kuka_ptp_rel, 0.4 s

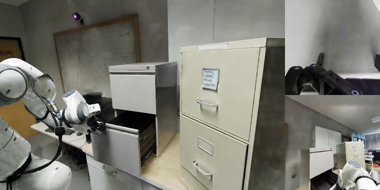R joints 16 -27 8 -160 -20 162 38, 435 185 285, 51 6 -86, -7 100 2, 83. Camera -165 -571 738, 80 55 -24, 56 -83 -5

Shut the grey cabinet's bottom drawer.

PTP_REL {A1 -1.60, A2 4.79, A3 0.03, A4 3.95, A5 -1.15, A6 1.29, A7 -0.08}
GRIP(83.4)
